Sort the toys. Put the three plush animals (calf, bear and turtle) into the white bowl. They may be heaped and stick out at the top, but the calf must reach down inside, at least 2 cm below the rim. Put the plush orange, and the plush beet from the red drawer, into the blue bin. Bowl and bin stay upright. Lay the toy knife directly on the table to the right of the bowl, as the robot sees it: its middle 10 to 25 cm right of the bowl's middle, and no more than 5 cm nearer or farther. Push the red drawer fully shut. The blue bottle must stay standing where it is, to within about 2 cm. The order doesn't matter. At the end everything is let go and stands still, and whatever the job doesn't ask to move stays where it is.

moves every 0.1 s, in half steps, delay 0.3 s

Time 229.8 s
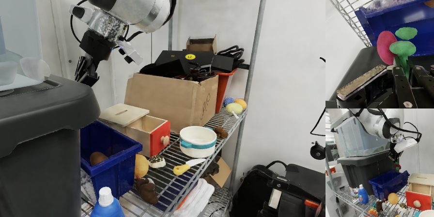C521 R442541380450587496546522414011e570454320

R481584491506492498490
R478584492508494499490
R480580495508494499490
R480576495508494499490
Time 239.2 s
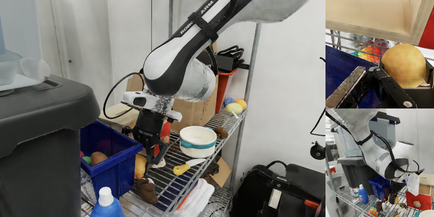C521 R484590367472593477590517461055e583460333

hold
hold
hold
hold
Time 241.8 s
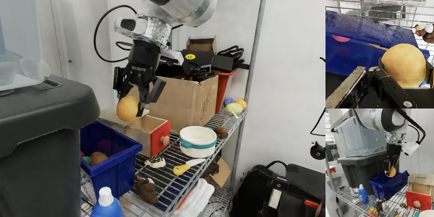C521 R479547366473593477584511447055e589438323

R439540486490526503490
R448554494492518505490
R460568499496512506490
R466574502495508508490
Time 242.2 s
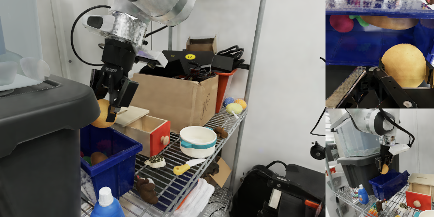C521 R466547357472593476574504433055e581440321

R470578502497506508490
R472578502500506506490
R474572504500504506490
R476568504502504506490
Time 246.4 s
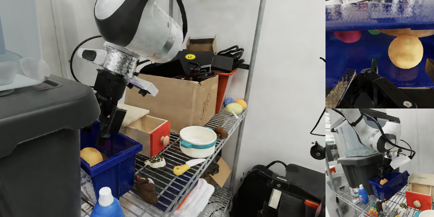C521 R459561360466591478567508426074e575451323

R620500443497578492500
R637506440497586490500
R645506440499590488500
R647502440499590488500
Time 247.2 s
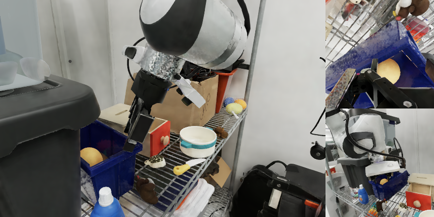C521 R483561354461592499510503401074e583429310

R563512460498550496500
R532536472498532498500
R511562483498520500500
R499568490496510500500
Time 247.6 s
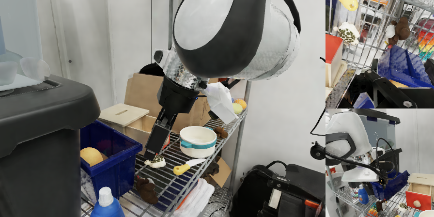C521 R498562349467593513475504403074e582422299

R492570495496506500500
R488554495496504500500
R484536497
R484522495
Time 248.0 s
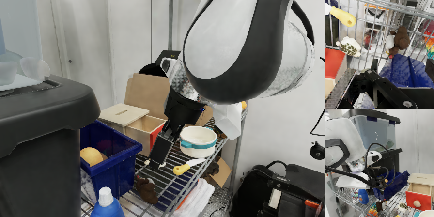C521 R501567347469594516466505406074e579423297

R486516493
R489514491
R491514489
R491514489
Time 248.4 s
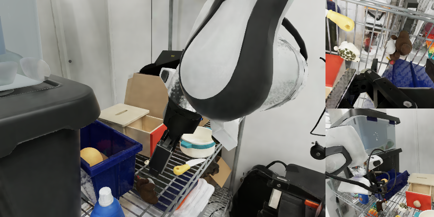C521 R500571348469594516466505406074e576425299

R491512489
R492506493
R496502496
hold
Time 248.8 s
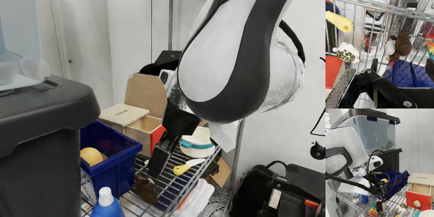C521 R500572347469594516464504407074e576426299

R502496502
R502496502
R502498502
hold
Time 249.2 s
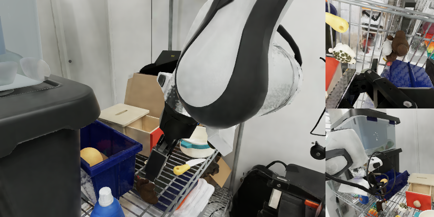C521 R499573346469594515464503407074e575427299

hold
hold
hold
hold
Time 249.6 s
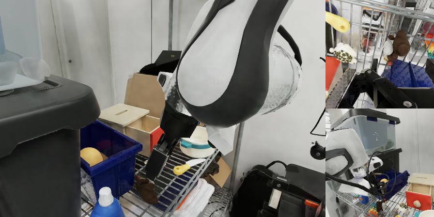C521 R499573347469594515465503407074e575427300

hold
R496516502
R490534503
R483556507500502500500
R475574510
R471582514
R469582514
R471572514500502502500
R473562512
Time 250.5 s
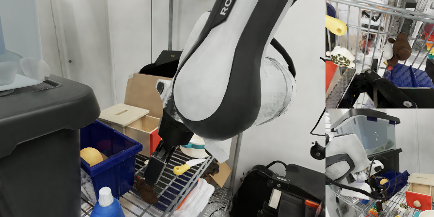C521 R498578347469594515464503407074e572431302

R477548510
R481536509
R485524507500502500460
R490514505500502500460
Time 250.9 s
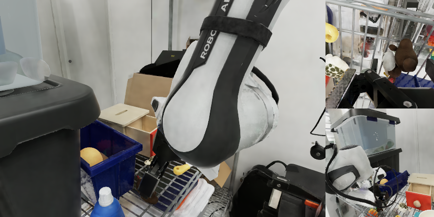C521 R495587348469594515464503407074e568439306

R492510503500502500460
R494508502500500500460
R496508500500500500460
R498508500500500498460
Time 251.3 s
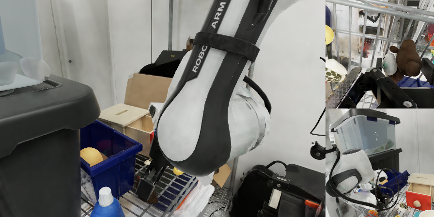C521 R493590349469594515463502407058e566442307

R498508500500500498460
R498506500500500498460
R500504500
R502504502
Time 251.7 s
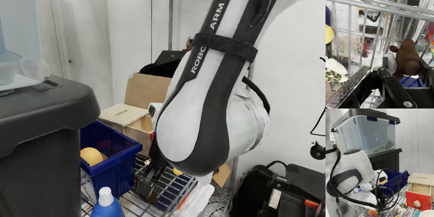C521 R493591349468594515463502407046e566442307

R504504502
R506502502
R506502500
R506502500
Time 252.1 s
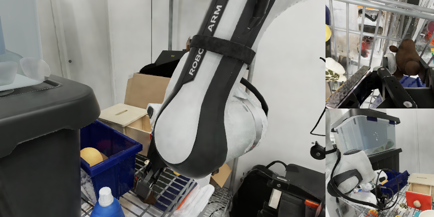C521 R492591349468594515463503407046e565443307

R506502500
R506502500
R504502498
R504502498
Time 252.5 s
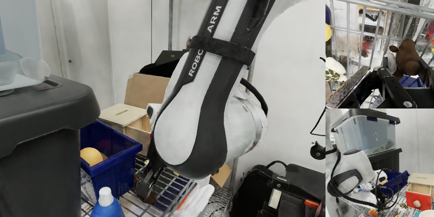C521 R492591350469594516463503407045e565442307

R504502498
R504502498
R504502498
R504502498
R504502498
R504502498
R504502498
R511482493
R517464489
R532424480
R544386471
R552362472
R560354474
R567374493500504500490
R571398511498508498490
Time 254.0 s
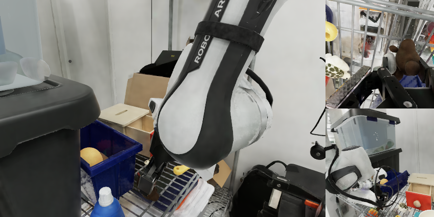C521 R494586349470594515463503407045e568438305

R585430548496514496490
R590454581496520496490
R596468609496524496490
R595476625494524494490
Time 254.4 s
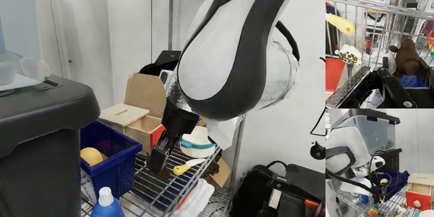C521 R501571350471594515461503408045e577426300

R582478636494522494490
R570478643496522496490
R555480648496520496490
R547488650496518496490
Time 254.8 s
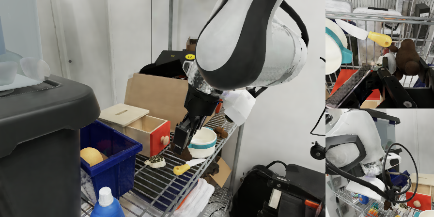C521 R517569366477596516449502414045e583424303

R534500635496514494490
R525510622498514494490
R511526595500508496490
R501540572500506498490
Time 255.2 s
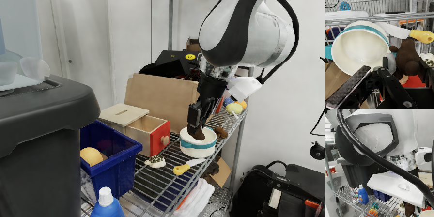C521 R528566387482597515438501422045e586425308

R490556549
R487566535
R484566527
R480564523
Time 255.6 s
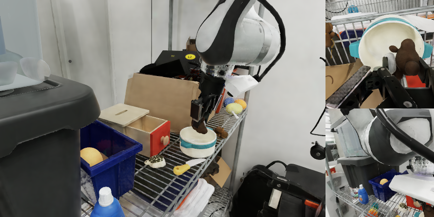C521 R533570400486598514434501425045e584431315

R478552522506500504490
R476542522508500507490
R476530520508500507490
R477518518506500506490
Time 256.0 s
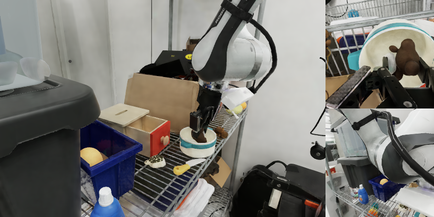C521 R533581402488599512433501425045e581439319

R479506519506500506490
R479496517505500508490
R479492515505500508490
R481490513505500508490
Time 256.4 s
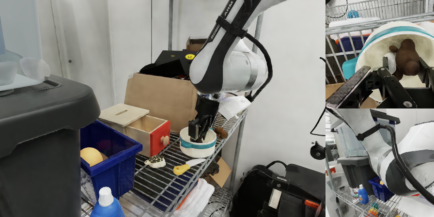C521 R533587402489599512433502425045e580443322

R483490513506498506490
R483490513506498506490
R485492511506498504490
R491496507
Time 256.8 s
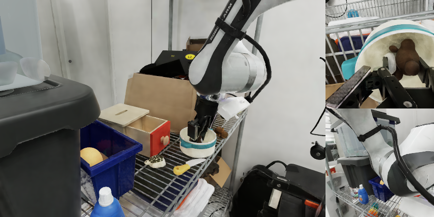C521 R532587403488598513433501426045e580444322

R498498504
hold
hold
hold
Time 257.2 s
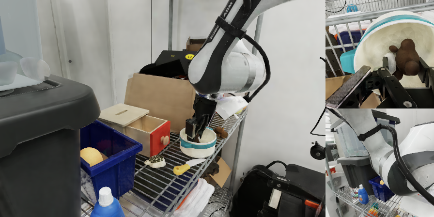C521 R530586404486598515433502425045e580444323

hold
R500500498500500500514
R500500498500500500514
R500500498500500500514
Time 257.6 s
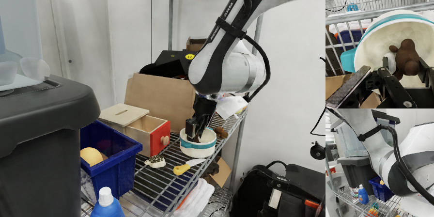C521 R530586405486598515434502425045e581444323

R500500498500500500510
hold
hold
hold
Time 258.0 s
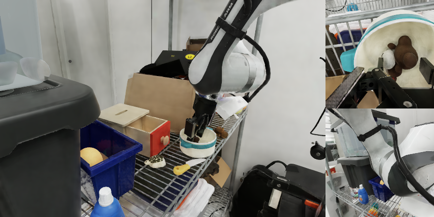C521 R530586405486598515434502425059e581444323

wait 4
R502478498
R502456498
R498422496
R498392494
R491398481500498502500
R484412467502496504500
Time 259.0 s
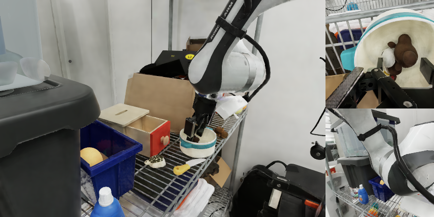C521 R529585405485598516434502425059e581443322

R462452449509488511500
R438484435517480519500
R423508432524474524500
R421522434526472526500
